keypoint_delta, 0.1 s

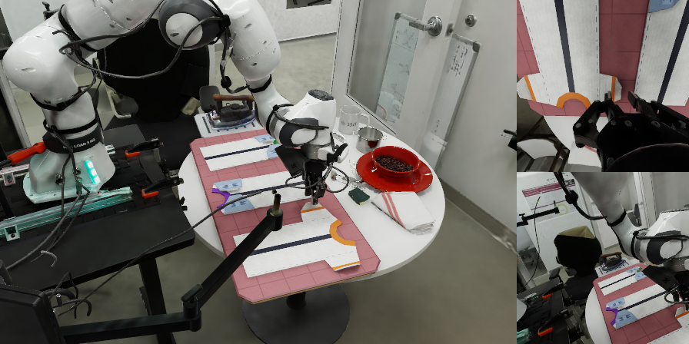R 164 823 993, 0 100 -1, -30 1 95, 44. Camera 894, 0 59 81, 100 0 0

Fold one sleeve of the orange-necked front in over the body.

R504516504498500503498498503
